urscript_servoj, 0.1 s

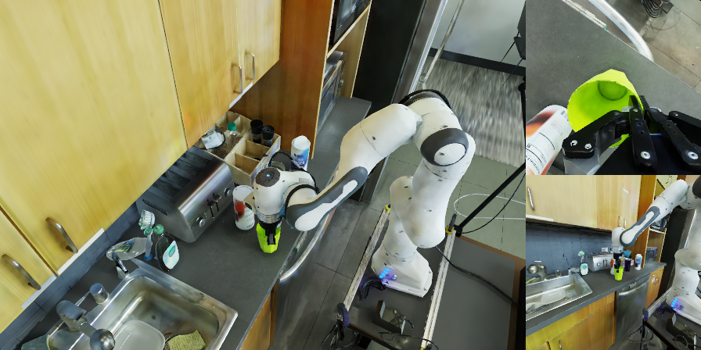R joints 32 -5 -2 -141 -7 133 2, 401 218 230, 2 -7 -100, -54 84 -7, 6. Camera 80 853 1282, 34 -61 -72, -88 -48 0
servoj([0.5656, -0.0903, -0.0403, -2.4673, -0.1164, 2.3298, 0.0329])
rq_move(238)

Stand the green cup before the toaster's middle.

servoj([0.5599, -0.0989, -0.0463, -2.5078, -0.1229, 2.3880, 0.0317])
rq_move(255)
